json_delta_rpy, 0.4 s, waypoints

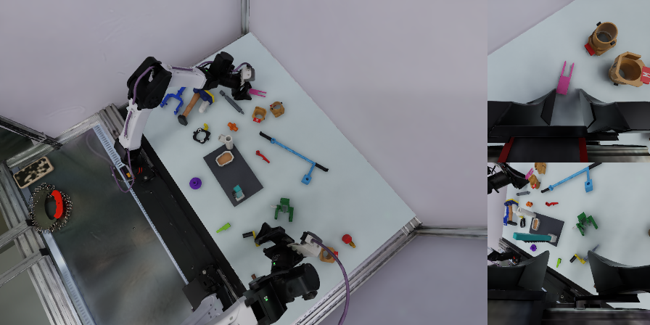R 283 -246 193, 61 52 -60, 30 -85 -43, 85. L 577 288 20, 71 -50 -49, -59 -80 -4, 51. Camera 217 -169 955, 15 21 -97, 81 -59 0

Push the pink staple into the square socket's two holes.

{"right": {"position": {"x": -0.1, "y": 0.0, "z": 0.1}}, "left": {"position": {"x": 4.3, "y": 3.9, "z": 17.2}, "rotation": {"roll": -0.6, "pitch": 1.9, "yaw": -10.3}, "grip": 0.52}}
